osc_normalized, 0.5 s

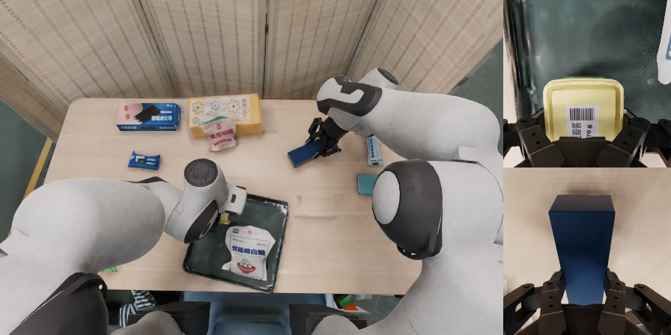R 576 -213 54, -18 41 -89, -90 -43 -2, 42. L 354 89 48, -1 0 -100, -98 22 1, 65. Camera 144 -23 913, 39 2 -92, 2 -100 -1

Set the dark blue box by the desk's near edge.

[-0.005, 0.005, 0.004, 0.000, 0.000, 0.000, 0.15, 0.005, -0.001, 0.001, 0.000, 0.000, 0.000, -0.31]
